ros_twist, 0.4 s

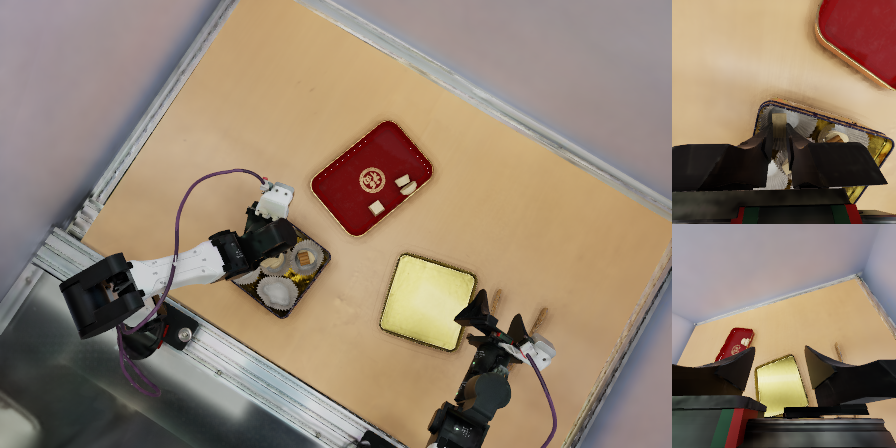R 361 -277 235, 98 6 -20, -2 -94 -34, 81. L 277 183 31, 56 12 -82, 21 -98 1, 20. Camera 183 -42 1485, 12 8 -99, 52 -85 0

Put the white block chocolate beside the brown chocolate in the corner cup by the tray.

right_twist: {linear: {x: 0.000, y: 0.000, z: 0.000}, angular: {x: 0.00, y: 0.00, z: 0.00}}
right_gripper: {position: 0.081}
left_twist: {linear: {x: -0.001, y: 0.000, z: -0.003}, angular: {x: 0.00, y: 0.01, z: 0.00}}
left_gripper: {position: 0.008}
